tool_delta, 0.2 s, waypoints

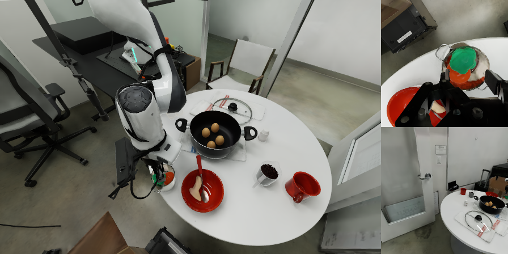R -109 523 240, -1 100 -1, -36 0 93, 56. Camera 631, 1 75 66, 100 -1 0

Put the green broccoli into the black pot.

R498501500499499500499
